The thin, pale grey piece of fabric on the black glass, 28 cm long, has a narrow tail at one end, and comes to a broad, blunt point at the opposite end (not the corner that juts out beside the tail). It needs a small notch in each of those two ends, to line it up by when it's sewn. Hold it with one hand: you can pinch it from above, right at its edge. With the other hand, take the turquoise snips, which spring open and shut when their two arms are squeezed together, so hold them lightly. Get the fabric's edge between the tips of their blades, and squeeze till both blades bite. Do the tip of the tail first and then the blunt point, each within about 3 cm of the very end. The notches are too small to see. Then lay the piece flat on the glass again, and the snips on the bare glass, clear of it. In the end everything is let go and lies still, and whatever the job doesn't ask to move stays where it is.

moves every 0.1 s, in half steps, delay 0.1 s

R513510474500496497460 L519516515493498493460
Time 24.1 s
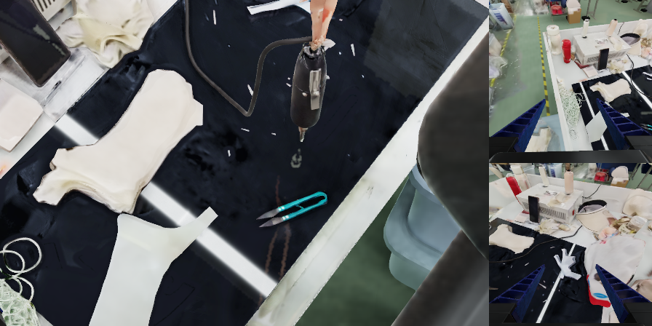C568 R530687420421557524528499596104e617665351 L419660279454559567581498558104e477661196

R528518449500494494460 L539534528484498488460
R531520447498494493460 L544532532485500489460
R531518447497494494466 L544534532485500489460
R533520444497494494478 L547538535484498488462e462464511
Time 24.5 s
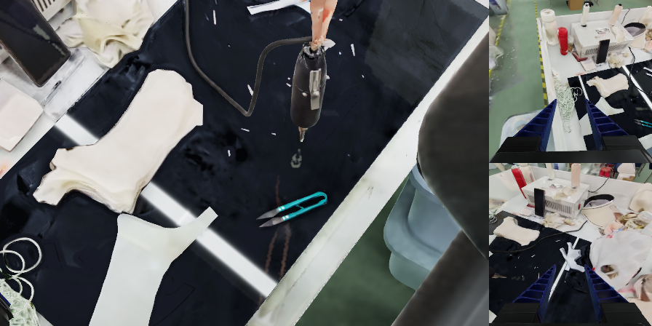C568 R535690411423560520524499597052e621666346 L426666284458568560580496560050e473659199

R532520448500494494491 L544532532485500489478e461456507
R531518447500492494500 L542534531483500489493
R532520442498492493500 L546538532483498486500
R531520449500494494500 L541532532485500489500e467468535
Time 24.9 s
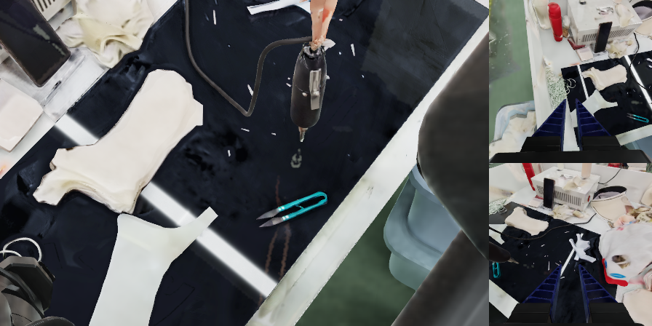C568 R541694400424563515519499598037e627667338 L435674290463578551578496563021e466653204

R531520447500494494500 L541534532484500488500e466462534
R533520441498494493500 L544538532483498486500
R531518447497494494500 L541536530484498488500
R526518445498492496500 L541536530484498488500e481480553
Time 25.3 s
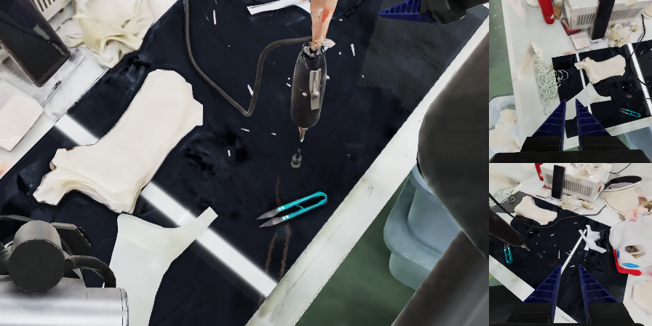C568 R547698388426567511515500599037e632667329 L444681297471586541577495564021e461649214

R526522440500492494500 L544538532483498486500e481474556
R522520444498494493500 L538532530485500489500
R511518442498488493500 L539534528485498489500
R503520432500480494500 L544538530483496486500e494484560
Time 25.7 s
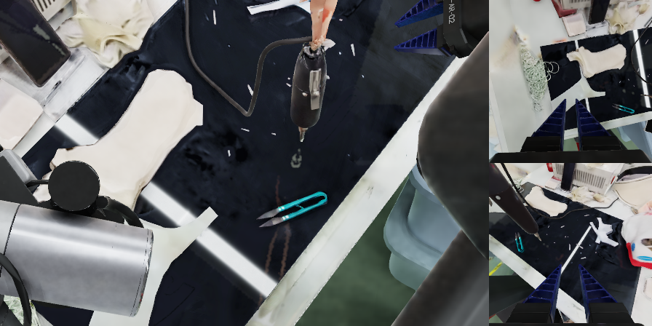C568 R552702377428569507509500600037e635666320 L453688303478592531575496566021e458647225

R500520432500480494500 L541534530484498488500e492474555
R496520431500480494500 L535532530485498489500
R492520430500480494500 L542536531484498488500
R490520428500480494500 L542536528484498488500e506486561
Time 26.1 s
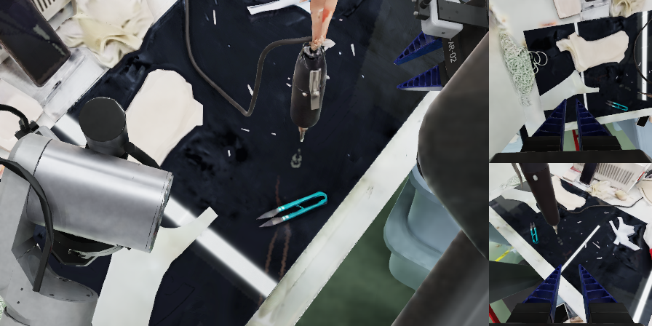C568 R551706363431572497495500600037e637665316 L462695310486597520573496568021e458645237

R486520430500478494500 L542536528483496486500e505478559
R482520428500478494500e510490498 L539536531483496486500
R482518434501480496500e511488502 L539534531484498488500
R472516439500484497500 L539536531484498488500
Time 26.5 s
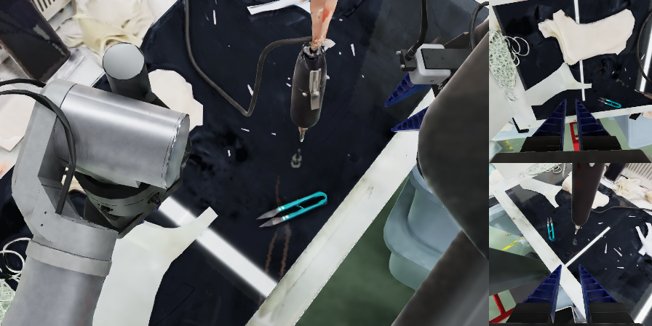C568 R548710350435575487480500598037e637665313 L471703316496600509572497570021e461643250

R458518442499486499500 L544538532483496486500e522480564
R457514449500488500500 L539534525484496488500e520472557
R454514452500488500500 L531532529486496492500
R452514452500488500500e475520518 L538536530485496489500
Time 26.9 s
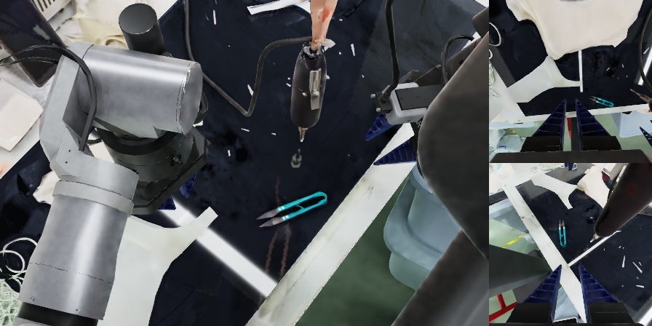C568 R541714339438576482472500596037e635667314 L480710322505600497570498571021e467640262

R452512455499490501500e475520518 L536532528485496489500
R471506473500494500500 L519518515490498493500e527482539
R474506478500496500500 L506506505e505478515
R475508477500494500500 L492502500
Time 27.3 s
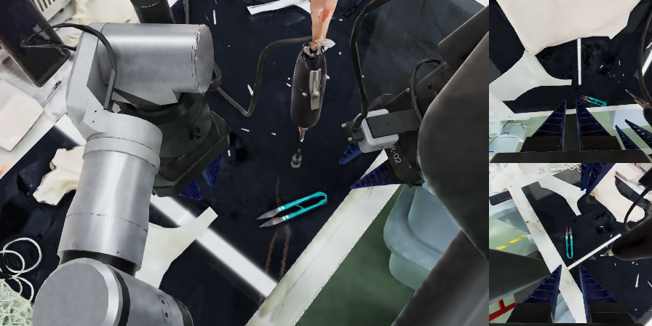C568 R534716332439576479466499594037e631670316 L487715326512599489570499572021e474639272

R476506475499494499500 L496502499
R481506482
R483504486500496500500
R488504489 Le493482502
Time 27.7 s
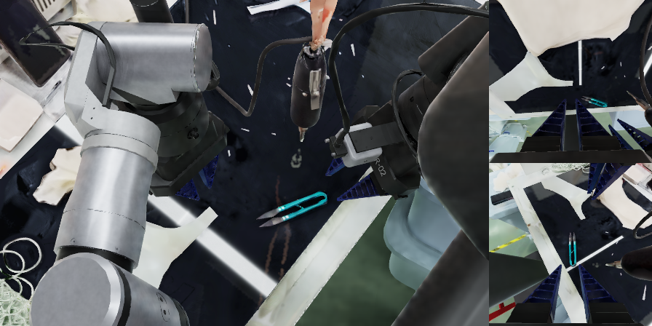C568 R529717328440577477463500593037e627673317 L486715326512599489569500572021e474638273

R491504492 Le493480502
R493504490 L493498502
R491504489500498500500 L500500500
R490504490
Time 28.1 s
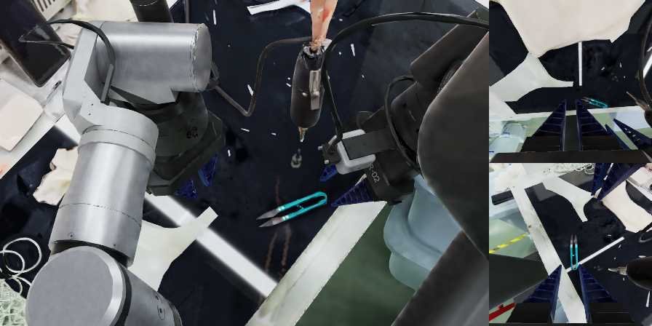C568 R527718327440577476462499593037e625674317 L486715327511599489569500572021e473636273

R493504493500498500500
R496502496
hold
hold
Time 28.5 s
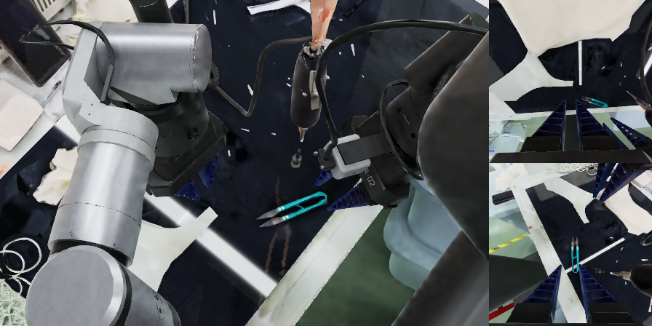C568 R526718326441577476461499592037e624675317 L486715326512599489569500572021e473636273

hold
hold
R487516499 L504520498
R473530497499502499500 L510540495
R466536496 L511552491
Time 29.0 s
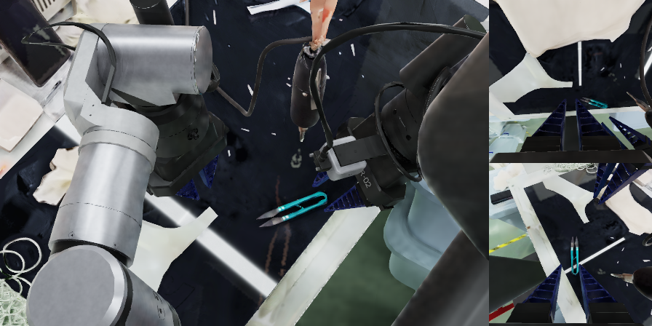C568 R524721326441577476462500592037e623676317 L486717327511599490569499572021e473636273

R466534496499502501500 L510550493
R480522498 L505532494
R483518498e495500514 L505526494500502500500
R480520501e494502519 L504528496
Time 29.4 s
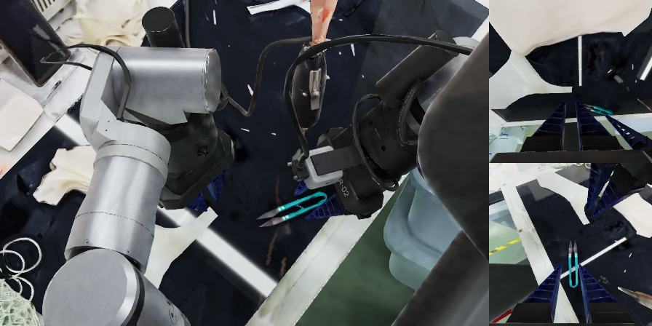C568 R519726325440576476463500593037e618678316 L488725326512599489570500572021e475641273

R484522499500502500500 L507530493
R487516499 L504522496
R491512497 L501518499
R497512500e503496514 L501516499
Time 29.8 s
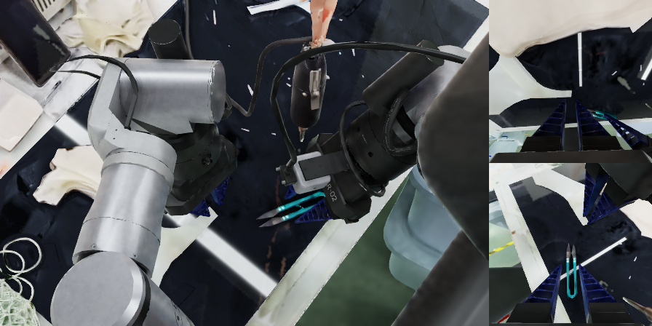C568 R516730325440576476464501593037e617678318 L489730325512599490570499571021e476643273

R500512500e508496515 L500514497
R501512501 L499514499
R500510500 L499514499
R500512500 L500514497
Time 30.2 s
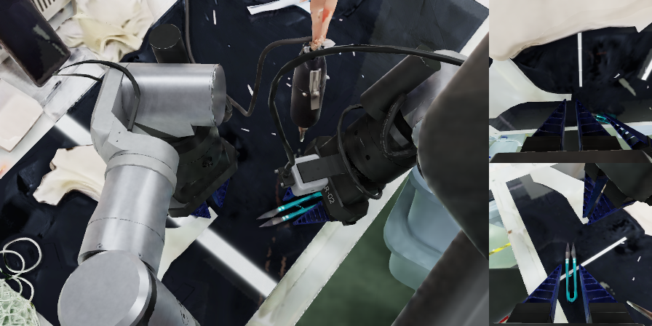C568 R516732325440576476464500593037e618678319 L489732325512599490570499571021e477644273

R503510500 L500510497
R506510500 L500508497e502494504
R506510500 L500506497e500492506
R506510500 L499506499
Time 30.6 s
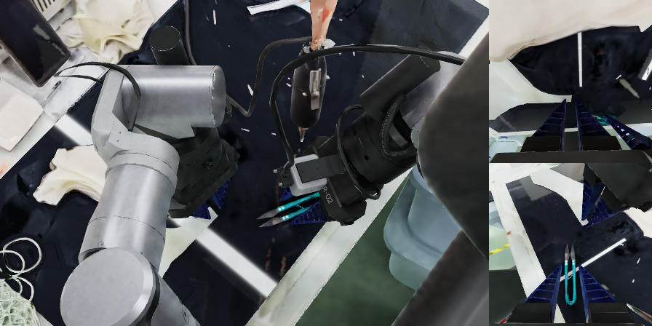C568 R515732325439575476464500593036e617678319 L489733325512599490570499571021e477643273

R506510500 L499506499
R507510501 L500506497
R508510500 L500506497
R508510500 L500506497
R508510500 L500506497
R508510500 L500506497
R508510500 L500506497
R508510500 L500506497
R508510500 L500506497
R508510500 L500506497
R508504500 L500504497
R507496498
R507498498501500496481 L501504499500500500479
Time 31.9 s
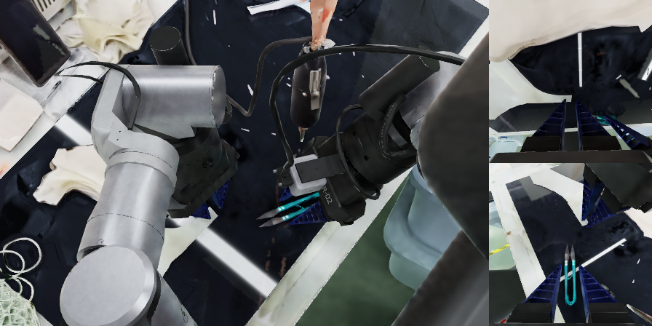C568 R515732325439576476464500593036e617678319 L489733325512599490570499571021e477643274

R504500501501500499481 L501504499500500500479
R500500500500498500489 L503504500500500500490
L501502499500500500491
L501502499500500500491
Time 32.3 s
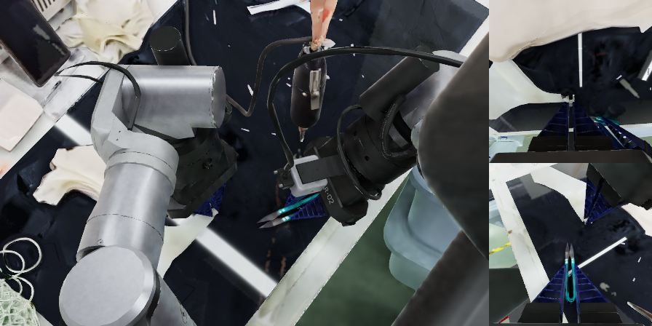C568 R515732325440577476464500593019e617678319 L489733325511599490570500571009e477643273

L501502499500502500491
hold
hold
R504486496 L494474492
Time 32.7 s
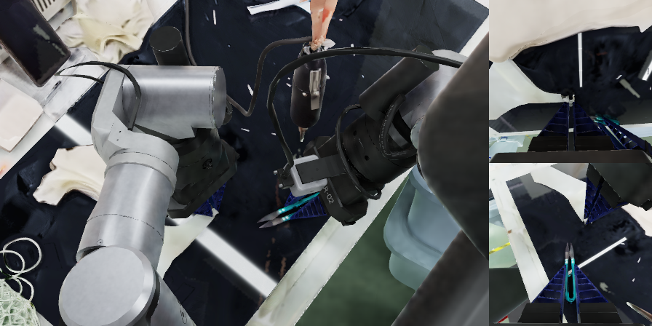C568 R515732325440577476463500593019e617678319 L489733325511599490570499571009e476642273

R505474491 L488450486
R503472491 L484444488
R501484496 L494464497
R503488497 L496472496
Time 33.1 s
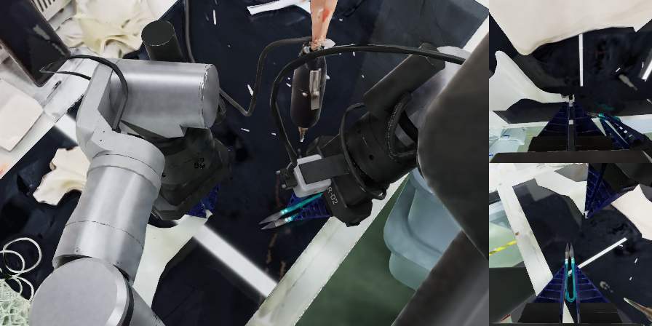C568 R516728323440577476463500593019e618678319 L487726322511599489570500571009e472639270

R503486497 L494468495
R501486496 L491466497
R501488499 L496472499
R501490499e506496508 L497478497
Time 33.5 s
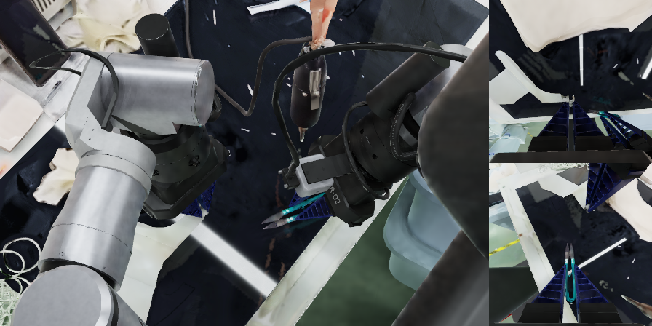C568 R517726322440577476463500593019e618678319 L486721321511599489571500571009e470637269

R501492499 L494480497
R498492496 L496482499
R498492496 L497482500
R498492496 L499484499
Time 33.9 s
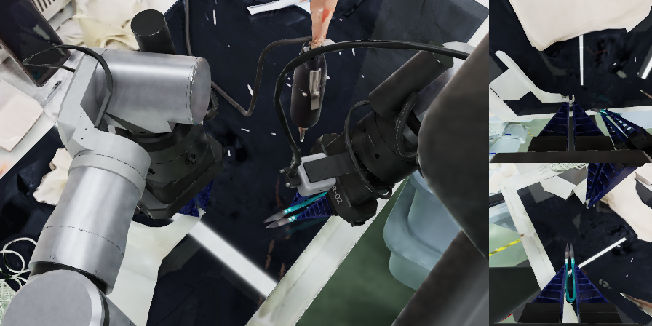C568 R517725322440577476463500593019e619677320 L485718320511599489571500571009e468636268

R500492497 L496482499
R500494497 L497486500
L499490501
L499494501
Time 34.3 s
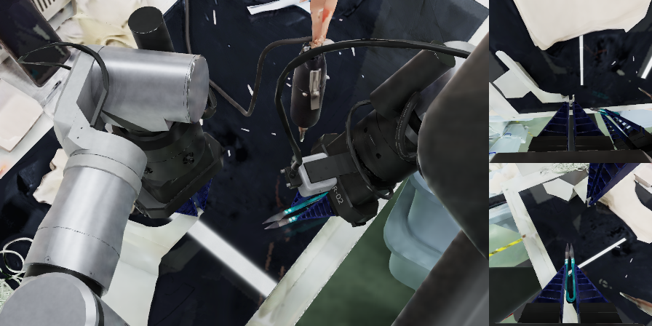C568 R517724322440577476463500593019e619677320 L485716320511599489571500571009e468635267

L499494501
L499494501
L499494501
hold
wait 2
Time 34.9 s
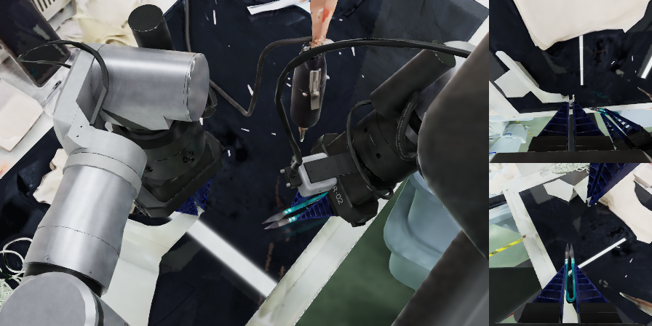C568 R517723322440577476463500593019e619677320 L485716320511599489571500571009e468635267

hold
R525490499 L528508493
R551480501500498500500 L558516488
R537486504 L545516490
R531486505501498501500 L536524485
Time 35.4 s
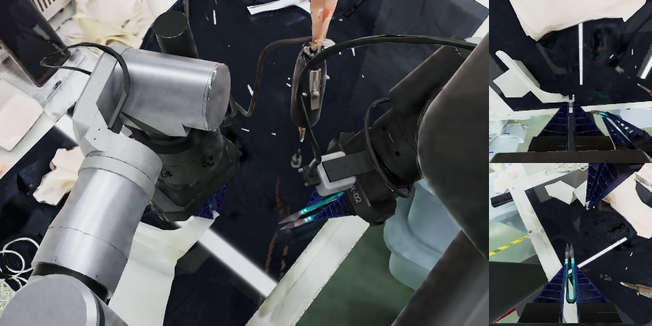C568 R523722321441577476462501593019e624674320 L491717319511599489570500571009e468636267

R543480501 L542538476
R541484506500498500500 L543538474
R519492504 L532538478
R502498504 L523540481
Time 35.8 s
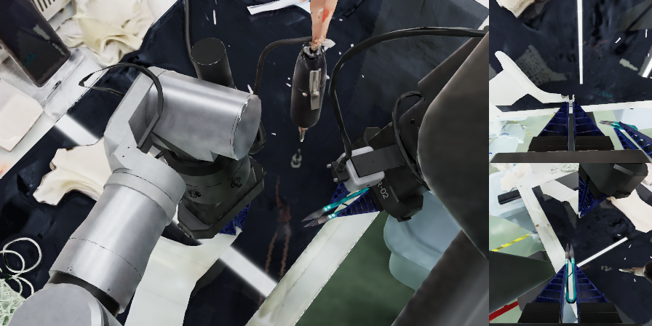C568 R530719322441577474461501592019e631670319 L498723315511599490570500571009e468640265

L523540481
L517526488
L511522491
L507522493
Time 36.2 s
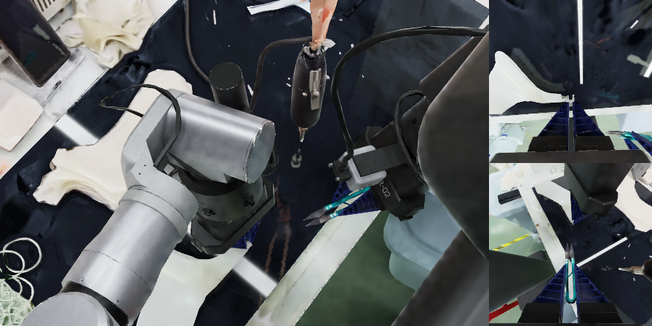C568 R531718322441577474461501592019e631670319 L501729312511599489570500571009e469643264

L507522493
L504512496500500500514
L501506499500500500512
L501502499500500500510
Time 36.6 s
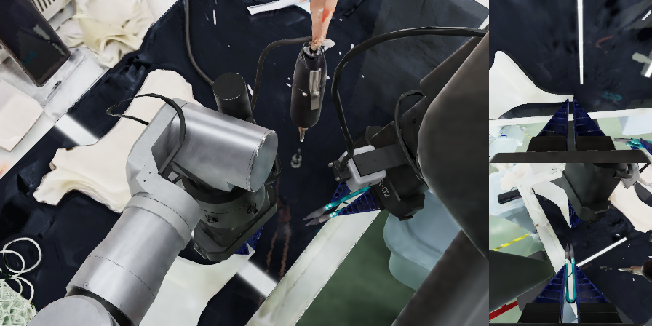C568 R530718322441577474461500592019e631670319 L502732311511599489571500571015e469645263

L501502499
L503502500
hold
hold
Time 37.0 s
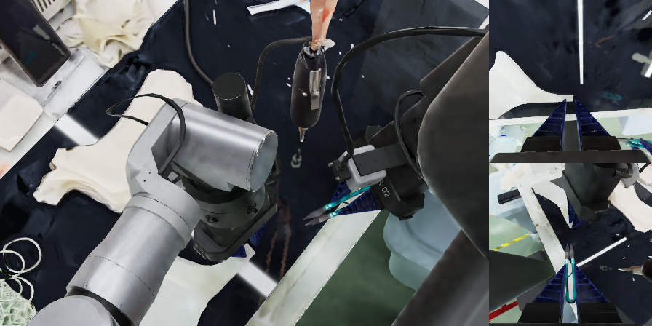C568 R530718322441577475461500592019e631670319 L502732311511599489571500571020e469645263

hold
L501496501496500496500
L501490501493500493500
L497486503493498493500
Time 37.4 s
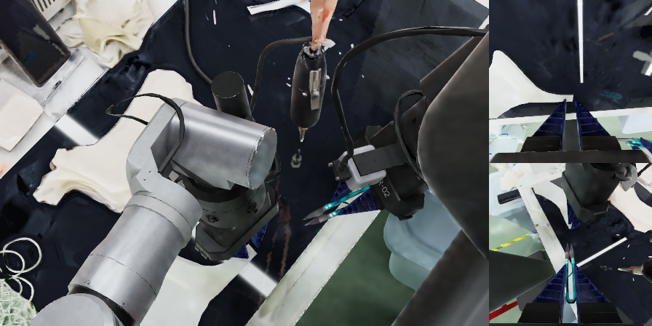C568 R530718322441577474461500592019e631670319 L502732311513598487571500571020e470645264

L497488503494498495500
L497492503490498490500
L497492503484500485500
L496492504480498484500
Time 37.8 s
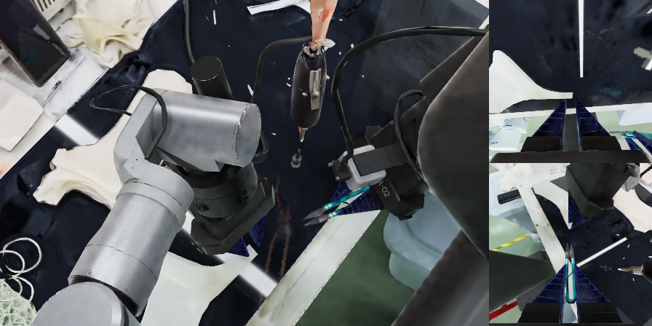C568 R530718322441577474461500592019e631670319 L503730311520596480571500570020e472645267

L496492504478496485500
L496494504488496492500
L494496503
hold
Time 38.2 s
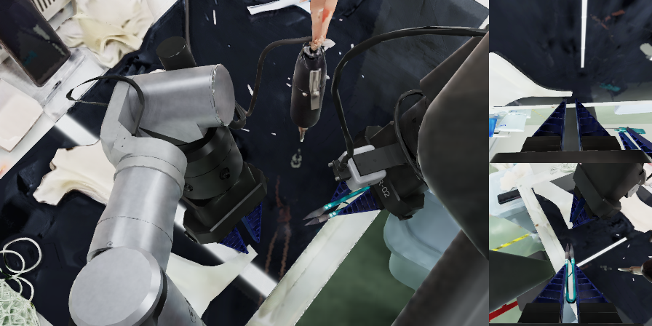C568 R530718322441577474461500592019e631670319 L502730311528592471570502571020e479645274

hold
hold
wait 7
L503506500500502500500
L506510497
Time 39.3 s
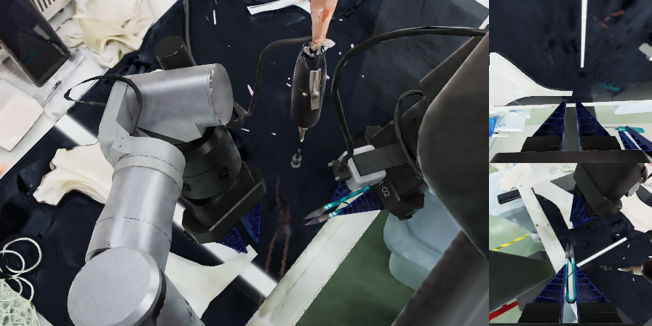C568 R530718322441577474461500592019e631670319 L502729311528591471570501571020e479645274

L508512497500504500500
L504514498
L503516500
L499516499
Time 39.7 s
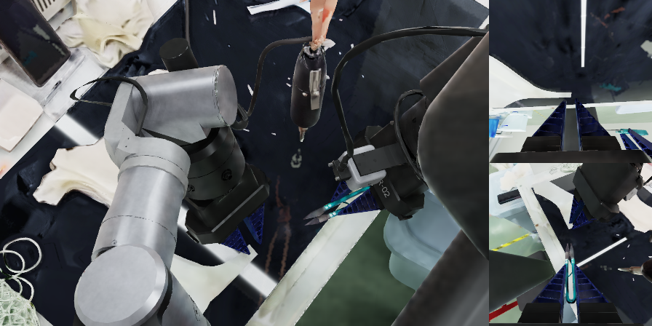C568 R530718322441577474461500592019e631670319 L503731311528591470572501570020e480645274

L501512499e503494506
L500508500e500492506
L494504500
hold
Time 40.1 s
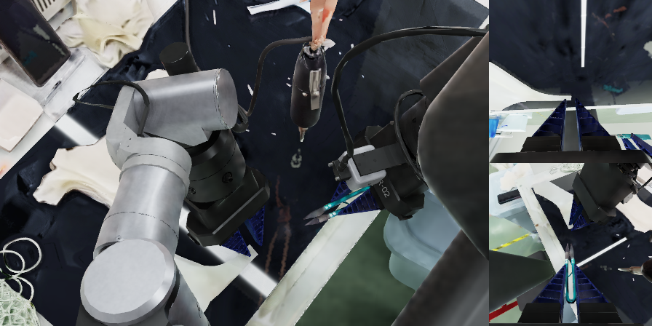C568 R530718322441577474461500592019e631670319 L503733311528591470572501570020e480645275

hold
hold
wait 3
L500500500
hold
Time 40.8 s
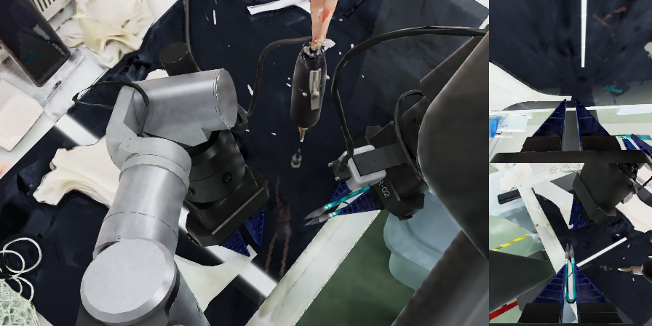C568 R530718322441577474461500592019e631670319 L503733311528591470572501570020e480645275

L500500500500500500479
L500500500500500500479
L501500501500500500491
L501500501500500500491
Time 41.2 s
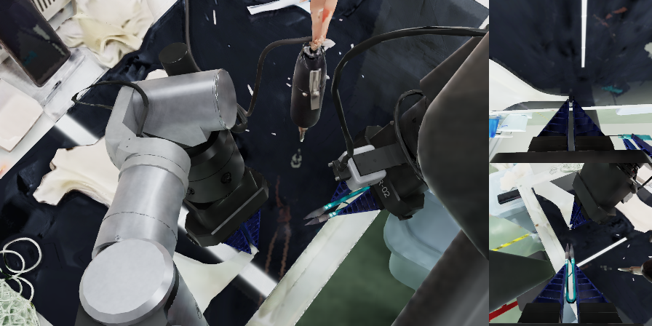C568 R530718322441577474461500592019e631670319 L503733311528591470572501570009e480645275

L501500501500500500491
hold
hold
L491464492
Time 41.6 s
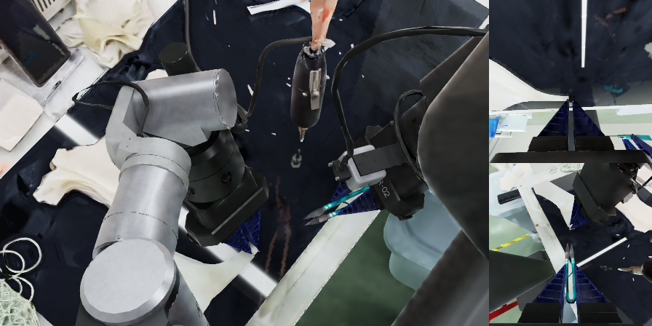C568 R530718322441577474461500592019e631670319 L503733311528591470572501570009e479644274

L482430484
L478410480
L484410479
L490446488
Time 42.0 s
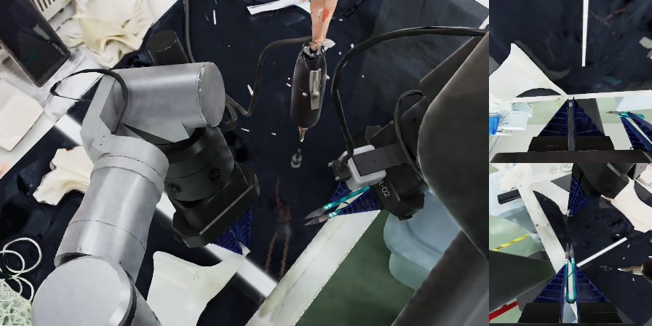C568 R530718322441577474461500592019e631670319 L499720308527591470571502570009e472639270

L499480499
L504496498
L503496497
L501496499
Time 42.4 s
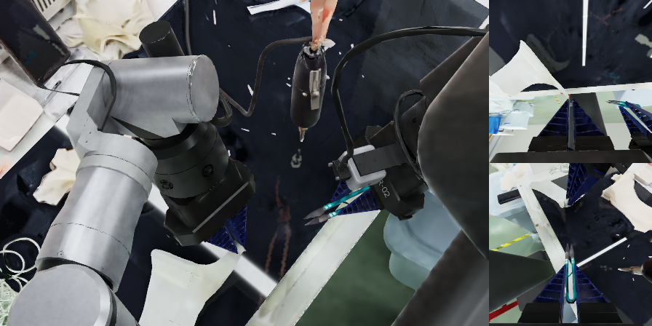C568 R530718322441577474461500592019e631670319 L498716307527592470572501570009e469636268

L501496499
hold
hold
hold
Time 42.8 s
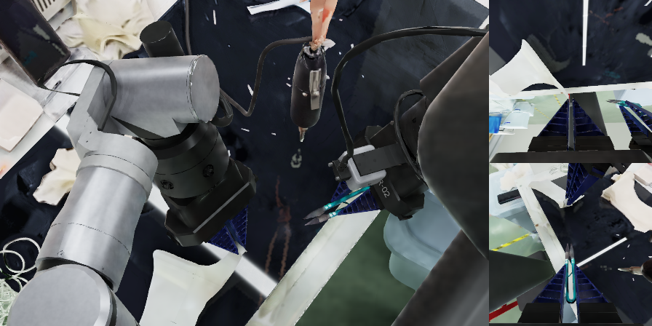C568 R530718322441577474461500592019e631670319 L498715307527591470572501570009e469636268

hold
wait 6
L491474489500498500491
L481448477500496500491
L476442475503496500491
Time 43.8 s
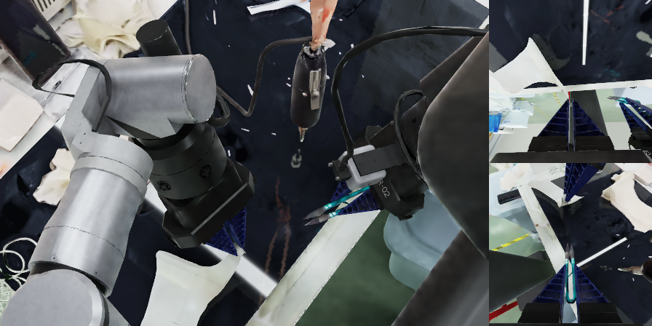C568 R530718322441577474461500592019e631670319 L497712305528591470571502571009e467634266

L482444475
L481440474501496499491e469448469
L481442477e474442473
L475444477500496503491
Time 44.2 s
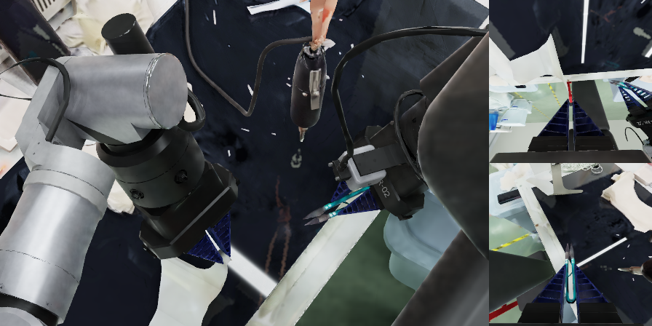C568 R530718322441577474461500592019e631670319 L493699300530591472569500573009e460626259

L479442472500496500491
L481446477
L482446478501492499491e486450468
L484440477500484497491e486444462
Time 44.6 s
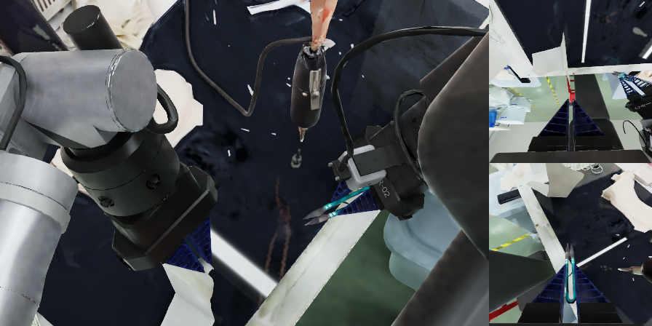C568 R530718322441577474461500592019e631670319 L489687294532591473566499575009e456618253

L482456484499486501491
L488458481499488499491
L488444475497484497491
L487456485499488499491e496460475
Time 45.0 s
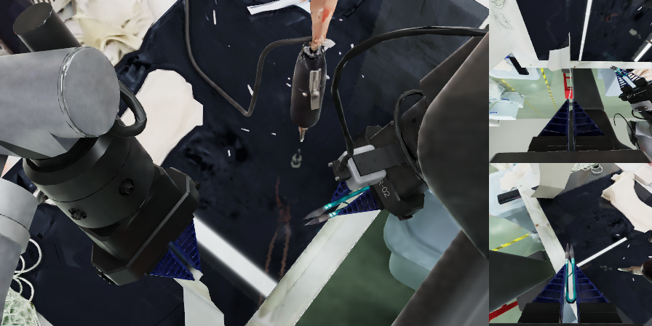C568 R530718322441577474461500592019e631670319 L486676290536590475557500582009e454610246

L490458485499488499491e501456476
L484446479497482497491
L487460485499488499491
L494486495500482497491
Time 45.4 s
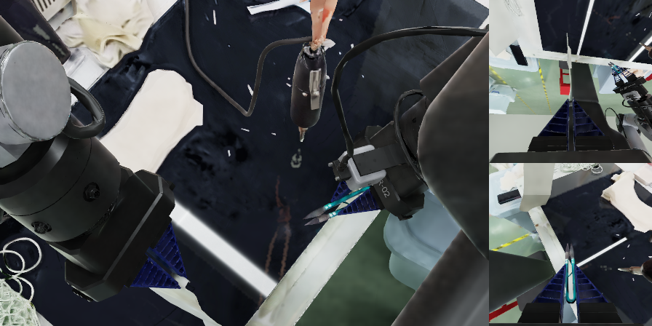C568 R530718322441577474461500592019e631670319 L484666286540589478549500587009e454603239

L498498496500470494491
L497502494501464493491e495488452
L498502493501464493491e498486452
L496504493498464493491
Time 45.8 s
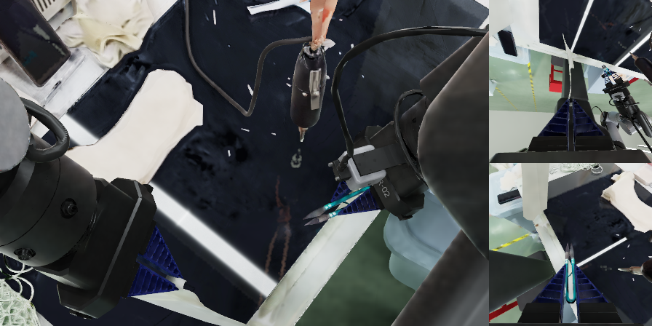C568 R530718322441577474461500592018e631670320 L483665286547587488529498596009e453601232

L497504494500466492491
R492486488499494504500 L497504494500464492491
R484474477496488507500 L498504493500464492491
R479468472496486510500 L500504494500466492491
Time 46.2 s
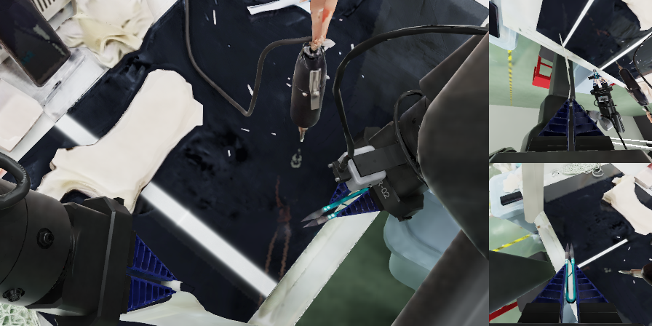C568 R529717320440575472459501591018e631670320 L483665285554584501503497600009e453600221

R479468472496486510500 L498504493498466493491
R479468472495486509500 L498504493500464494492
R481470474496486507500 L498504493501464493491
R481470474497486509500 L500504494500466492492
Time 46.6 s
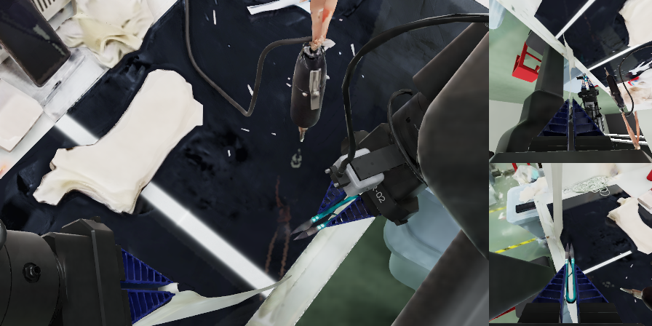C568 R525710315438570464450501587018e628671324 L482665284556582516477497597009e455599211

R481468471496484510500 L500504494500466492492
R481468471495484509500 L498504493500466492492
R478470474495486509500 L498506493500464492492
R474468475493492510500 L500514494498478496492
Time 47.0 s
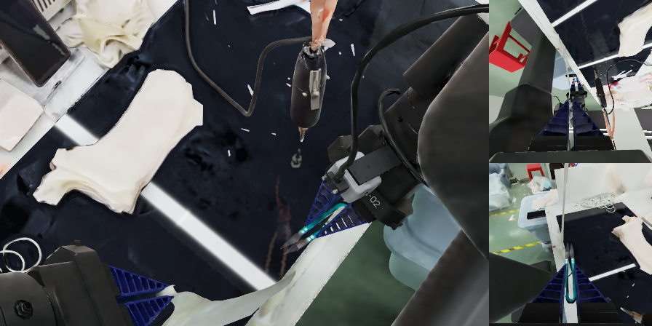C568 R520703309438564455441500581018e624673327 L482665283555578530453499588009e458598201

R468464476492496512500 L501522496
R465460476490496510500 L501526499
R464460477490496510500 L500528500
R464462477492498512500 L501518499
